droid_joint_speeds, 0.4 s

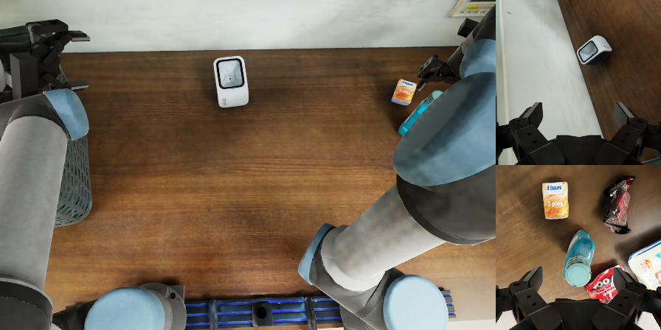R joints -217 -82 111 -119 -90 -8, 480 -446 174, -1 0 -100, -48 -88 0, 85. L joints -164 -96 125 -150 -136 127, 465 341 337, 55 -58 -60, -56 27 -78, 85. Camera 19 57 894, 37 -4 -93, -4 -100 2

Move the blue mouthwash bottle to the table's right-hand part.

[0.00, -0.03, -0.04, 0.07, 0.00, 0.00, 0.00, 0.00, 0.00, 0.00, 0.00, 0.00, 0.00, 0.00]
